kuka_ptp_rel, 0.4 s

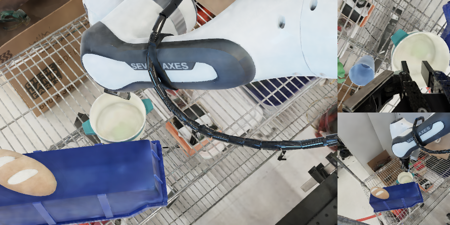R joints 3 53 12 -73 -9 123 -20, 724 152 131, -5 4 -100, -57 82 6, 26. Camera 340 332 864, 35 -26 -90, -60 -80 0

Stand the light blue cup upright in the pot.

PTP_REL {A1 -0.06, A2 2.26, A3 -0.14, A4 2.99, A5 -0.15, A6 -0.60, A7 -0.82}
